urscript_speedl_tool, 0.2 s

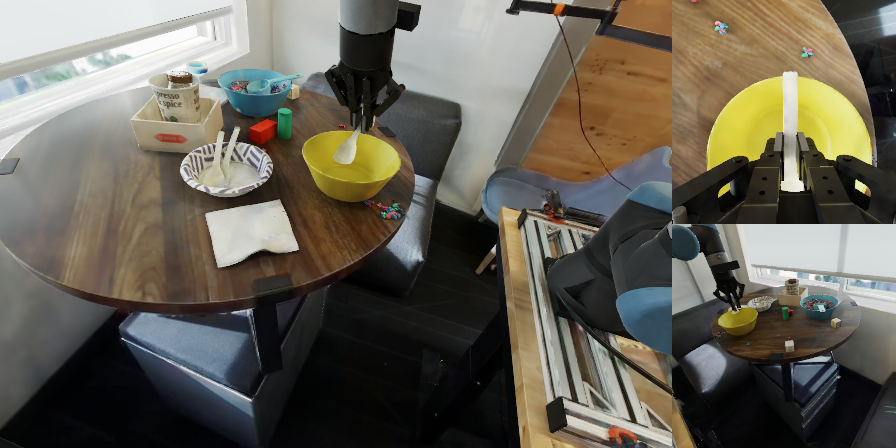R 69 233 529, 12 97 22, 87 0 -49, 9. Camera 357, 7 67 74, 99 -11 0

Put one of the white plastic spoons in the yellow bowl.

speedl(in_tool([-0.012, 0.000, 0.049, 0.00, 0.00, 0.00]), a=5)
rq_move(254)
